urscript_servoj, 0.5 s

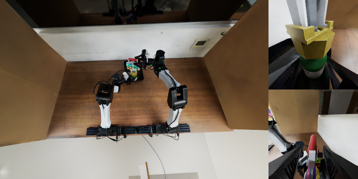R joints 11 121 95 21 -66 -2, 504 4 307, 23 97 -4, 97 -23 -1, 56. L joints -10 135 67 53 49 14, 500 34 70, 49 -85 -18, -87 -50 -1, 66. Camera 28 26 910, 37 0 -93, -4 -100 -1
servoj([0.1904, 2.1045, 1.6536, 0.3605, -1.1543, -0.0429]) # right
rq_move(107) # right
servoj([-0.1723, 2.3630, 1.1684, 0.9216, 0.8611, 0.2442]) # left
rq_move(81) # left

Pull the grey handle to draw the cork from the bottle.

servoj([0.2274, 2.1310, 1.7130, 0.3326, -1.1095, -0.0190]) # right
rq_move(110) # right
rq_move(189) # left
